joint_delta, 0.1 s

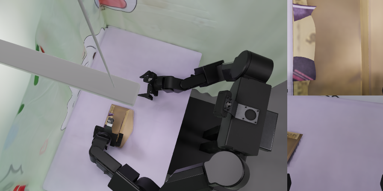R joints -8 16 37 -112 -9 -29 51, 428 -89 110, 84 19 -51, 21 -98 0, 96. L joints 57 -31 -62 54 40 -70 -41, 500 183 51, -2 -42 -91, -100 -1 2, 99. Camera 299 258 1334, 8 -24 -97, -95 -32 0

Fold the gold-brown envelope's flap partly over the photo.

R500500500500500500500501 L495503499502499512500501
